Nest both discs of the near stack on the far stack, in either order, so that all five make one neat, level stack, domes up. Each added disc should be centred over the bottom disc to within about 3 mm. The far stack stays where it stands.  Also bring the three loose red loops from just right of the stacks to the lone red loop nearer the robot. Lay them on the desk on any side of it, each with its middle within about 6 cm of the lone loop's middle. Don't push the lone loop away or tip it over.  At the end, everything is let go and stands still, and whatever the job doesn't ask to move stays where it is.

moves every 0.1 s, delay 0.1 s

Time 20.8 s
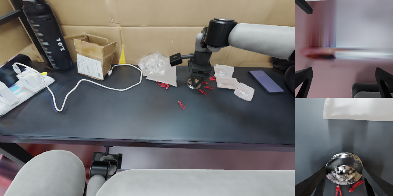C546 R546594367501600501508499600051e595526298 L452690329491586551599511499089e463609230

R500503501500501500512
R501501502501500500509
R501500502
R501500502
hold
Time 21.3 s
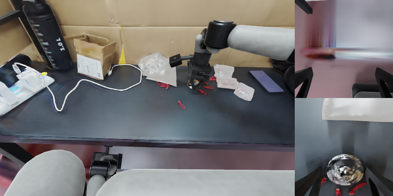C546 R546595367500600501508499600061e595526298 L452690329491586551599511499089e463609230

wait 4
R500491500
R500482500
R507480500499508500500
R512480502500515500500
R517488503500524500460
R520494504499529501460
R519500504499530501472
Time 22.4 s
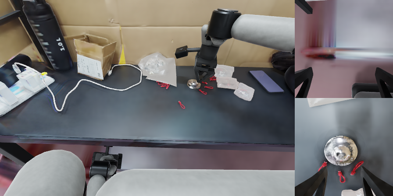C546 R552588368501600500533499594037e594524298 L452690329491586551599511499089e463609230

R515504504500529501493e492505508
R511513501499524501500e493511508
R508517501499520500500
R502511501500510500500
R498505499499503501500
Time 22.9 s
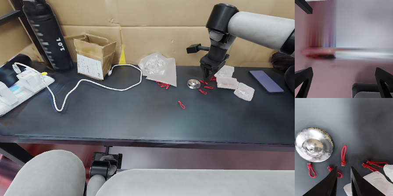C546 R560592370502600500569498572019e591527301 L452690329491586551599511499089e463609230

R497499501
R497498501
R498498500
R498498500
hold
hold
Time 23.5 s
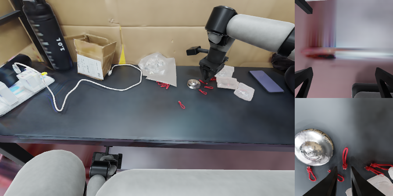C546 R560593370501600499571500571019e591529302 L452690329491586551599511499089e463609230

hold
hold
R501504501
R502509501
R502510501
R502512499
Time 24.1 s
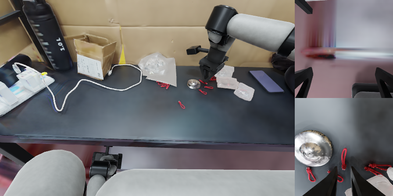C546 R560594370501600500571500570019e591529302 L452690329491586551599511499089e463609230

R501508500
R500505501
R500503502
R500502502e499496500
Re499495500
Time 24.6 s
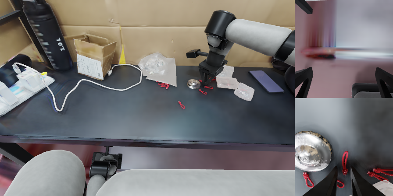C546 R560596370500600499571500570019e591531302 L452690329491586551599511499089e463609230

hold
R501502499
R501502499
R501502499
hold
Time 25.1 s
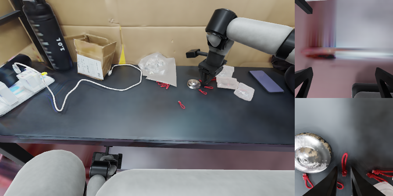C546 R560597370500600500571500570019e591530302 L452690329491586551599511499089e463609230

R501501500500500500481
R501501500500500500481
R501500500500500500493
R501500500500500500494
R500500500500500500494
R501488500
R501476500
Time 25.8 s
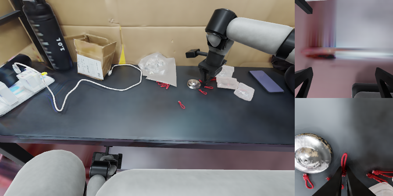C546 R559596370501600500570500571006e591529302 L452690329491586551599511499089e463609230

R491475490
R482479481
R470487466
R465491458
R463497454
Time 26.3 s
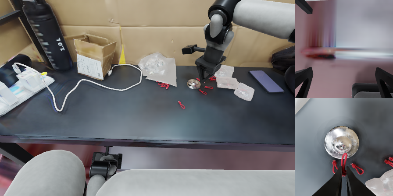C546 R552589361500600500571500571006e590520300 L452690329491586551599511499089e463609230

R460502451e487460487
R465507461e483461488
R476505479503500499494
R485507494503499500494
R492511493
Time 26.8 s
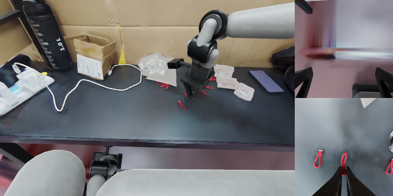C546 R538593344501600500571499570006e586509297 L452690329491586551599511499089e463609230

R496508497e490490499
R497506498e488485497
R498499502501499500514
R497499502501499501514
R499500500500500501512
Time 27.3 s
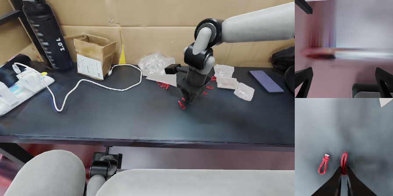C546 R537596343501600500571499571013e583507296 L452690329491586551599511499089e463609230

R498500499
hold
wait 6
R500491500
R500482500
R509477508500500499505
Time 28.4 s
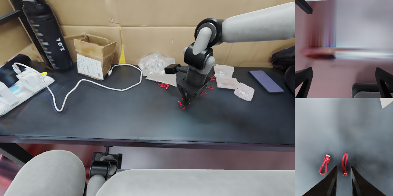C546 R536595342500600499571500571019e583506296 L452690329491586551599511499089e463609230

R516476517500500500505e496485492
R525485524e498490495
R528490526
R525500523
R527506524
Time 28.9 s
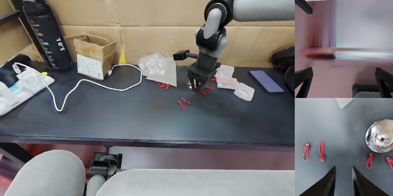C546 R544587351500600500570500572023e583503294 L452690329491586551599511499089e463609230

R522513517
R515516512
R506511506
R504503503
R499500501e497496499
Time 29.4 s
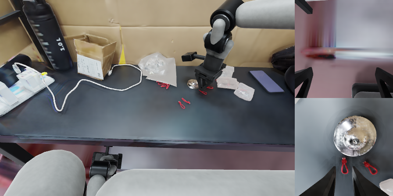C546 R553593357500600498571501570023e584507296 L452690329491586551599511499089e463609230

R499499502
R499498501
R499498501
hold
R500504501
R500509501
R500510501
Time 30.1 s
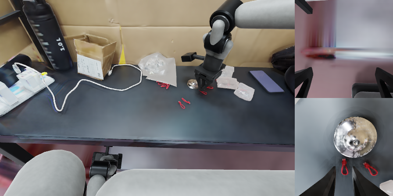C546 R553593358500600499571500571023e583507296 L452690329491586551599511499089e463609230

R500510500
R500508500
R501506500
R501504499
R501503499
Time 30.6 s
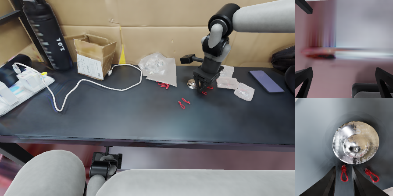C546 R552596358500600500571500571023e583508297 L452690329491586551599511499089e463609230

R501503499
R501502500
R501503499
hold
hold
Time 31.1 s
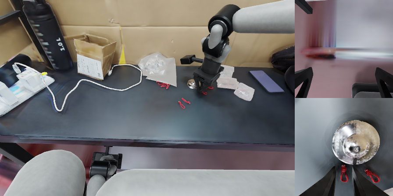C546 R552596358500600499571500571023e583508297 L452690329491586551599511499089e463609230

hold
hold
R500500500501499500476
R500500501501499500476
R501499501500500499490
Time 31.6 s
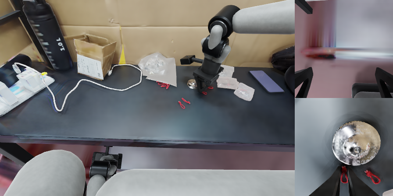C546 R552596358500600500571500571009e583508297 L452690329491586551599511499089e463609230

R500500500500500500493
R500500500500500500493
R501500500500500500493
R501488500
R501476500
R493474489500497500493
R485478479501494500493
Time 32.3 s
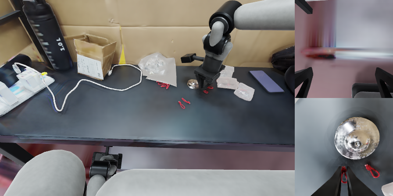C546 R552593357500600499570501571008e583506296 L452690329491586551599511499089e463609230

R478487470500491500493
R480493468500490499492
R480500467500489500493
R479503468501489501493
R482511473501489501493
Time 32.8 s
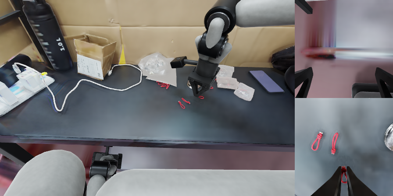C546 R541589342501600499556500583008e585501291 L452690329491586551599511499089e463609230

R485517478500489500493
R492517488500491500493
R497514496500492500493
R498509498500495500493
R497506498
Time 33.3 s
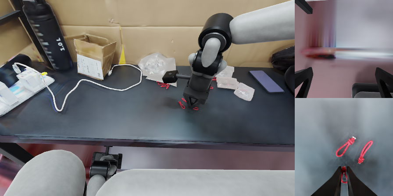C546 R537595335501600501543499590008e586501290 L452690329491586551599511499089e463609230

R496503498500499501514
R498502499500500501512
R499501499500500500510
hold
hold
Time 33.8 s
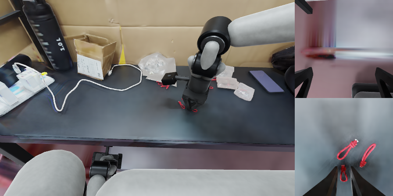C546 R537596335501600501542499591019e586502291 L452690329491586551599511499089e463609230

R499501498
hold
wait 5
R500491500
R500482500
R510478513500497501505
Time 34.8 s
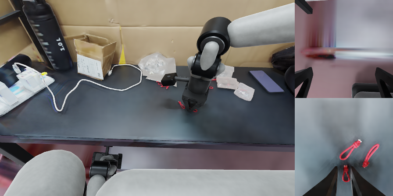C546 R537595334501600500542500591019e586501290 L452690329491586551599511499089e463609230

R520476529501495501505
R528483538502493500500
R528488539502491500500
R529493537501489499500
R531497536501490499500
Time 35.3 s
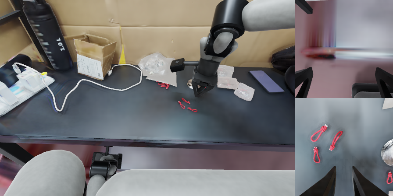C546 R545588347500600499528501596023e587498287 L452690329491586551599511499089e463609230

R530500536501490500500
R529505535500490500500
R524512525500492499500
R516517515500493499500e506515509
R506511507499495500500e505511505
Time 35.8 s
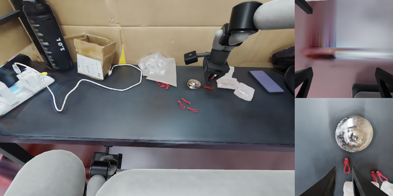C546 R558591363501600501511499599023e587501289 L452690329491586551599511499089e463609230

R503503504
R505496504
R504494505
R504494505
R503496503
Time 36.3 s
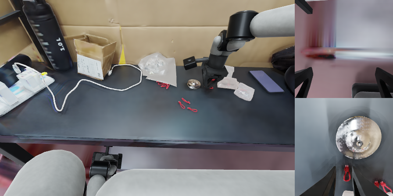C546 R558594363500600499508501600023e588504290 L452690329491586551599511499089e463609230

R502498501
hold
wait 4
R502505501
R503509501
R502511501
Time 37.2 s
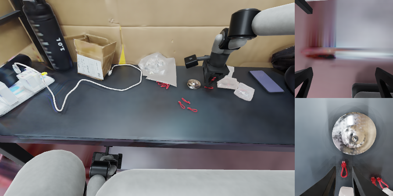C546 R559593364500600500508500600023e588504290 L452690329491586551599511499089e463609230

R500511500
R500508500
R499506500
R499505499
R499504499
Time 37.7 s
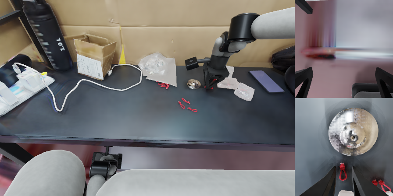C546 R560596364500600500509500600023e589505291 L452690329491586551599511499089e463609230

R499504499
R499504499
R499504499
R498502499
R498501500
hold
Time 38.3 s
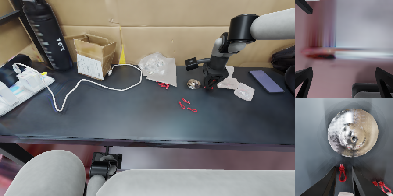C546 R560596364500600500508500600023e589505291 L452690329491586551599511499089e463609230

hold
hold
hold
R500501500500500500477
R500501500500500500477
R500500500500500500490
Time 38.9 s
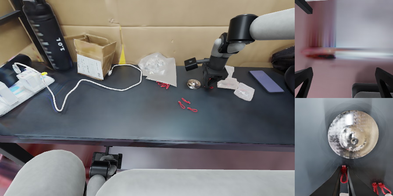C546 R560596364500600500508500600009e588505291 L452690329491586551599511499089e463609230

R500500500500500500492
R500500500500500500492
R500500500500500500492
R500488500
R500476500
R487475494
R475480490
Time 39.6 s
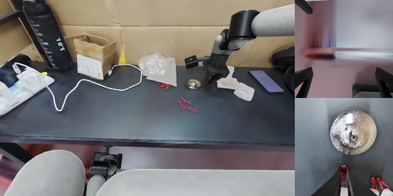C546 R560592364501600500508500600008e588504291 L452690329491586551599511499089e463609230

R462489484
R456492485
R455496483
R455496484
R457502483
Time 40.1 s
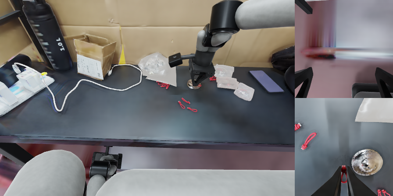C546 R542588357501600500508500600008e583501292 L452690329491586551599511499089e463609230

R457506483e488510515
R463512485e490515517
R469520485
R483519489
R490514493
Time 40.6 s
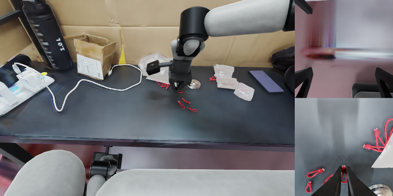C546 R525593351501600501508499600008e578505298 L452690329491586551599511499089e463609230

R496507497
R498504498
R499502498499501500514
R499501498499501500512
R500500499500501500510
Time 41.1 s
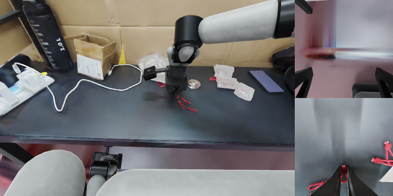C546 R523596350501600501507499600014e577507300 L452690329491586551599511499089e463609230

hold
hold
hold
hold
hold
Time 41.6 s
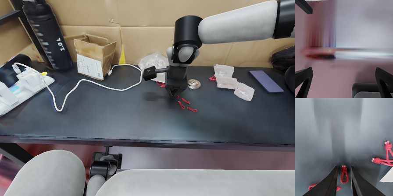C546 R523596350501600501508499600019e577507300 L452690329491586551599511499089e463609230

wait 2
R500491500
R500483500
R502470501500500500540
R503460502500500500540
R508457507501500500527
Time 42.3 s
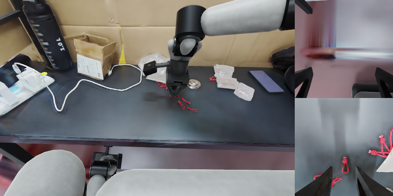C546 R524589350501600499509501600043e577503297 L452690329491586551599511499089e463609230

R511459510501500500507
R515467512
R516472515
R510485509
R505494504
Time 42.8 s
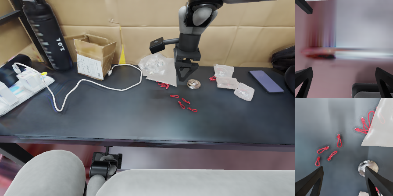C546 R528573353500600499509501600059e578495291 L452690329491586551599511499089e463609230

R501499501
hold
hold
hold
hold
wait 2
